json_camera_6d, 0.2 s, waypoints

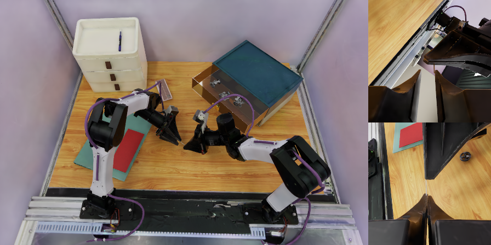R 10 94 943, -94 4 35, 28 -53 80, 0. L -25 70 955, 82 56 12, 51 -63 -58, 19. Camera 957, -1 -51 -86
{"right": {"position": [0.010, 0.094, 0.943], "rotation": [-0.223, -0.845, -0.486, 0.275, -0.532, 0.801], "gripper": 0.000}, "left": {"position": [-0.025, 0.070, 0.955], "rotation": [0.249, -0.538, 0.806, 0.510, -0.634, -0.581], "gripper": 0.019}}

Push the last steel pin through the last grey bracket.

{"right": {"position": [0.009, 0.093, 0.942], "rotation": [-0.221, -0.843, -0.491, 0.271, -0.536, 0.799], "gripper": 0.000}, "left": {"position": [-0.014, 0.074, 0.945], "rotation": [0.262, -0.557, 0.788, 0.505, -0.617, -0.603], "gripper": 0.019}}
